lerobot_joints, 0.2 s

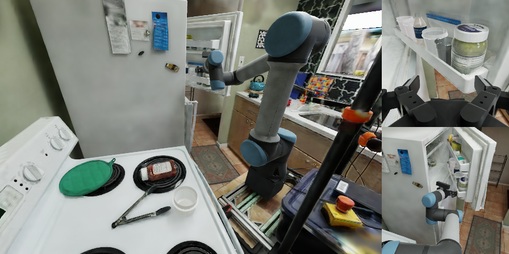R joints -185 -89 118 -185 -112 10, 601 -15 400, 81 -46 -38, -49 -87 0, 85. Camera -249 710 531, 72 -54 -45, -57 -82 6
{"j1.pos": -185.2, "j2.pos": -89.1, "j3.pos": 117.7, "j4.pos": -184.5, "j5.pos": -112.3, "j6.pos": 9.9, "grip.pos": 100}

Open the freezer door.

{"j1.pos": -185.1, "j2.pos": -88.9, "j3.pos": 117.8, "j4.pos": -184.8, "j5.pos": -112.3, "j6.pos": 9.8, "grip.pos": 100}
